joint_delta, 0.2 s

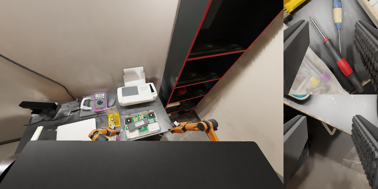R joints 98 -70 -102 -99 31 82 -25, 336 -258 125, 28 24 -93, 64 -77 -1, 38. L joints -66 -92 128 -117 19 76 -10, 322 215 96, 34 -16 -93, -39 -92 2, 39. Torso joints 150. Base. Camera 56 2 956, 61 0 -79, 0 -100 1

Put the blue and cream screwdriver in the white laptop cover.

R500500500500500500500499 L500500500500500500500499 B508495505
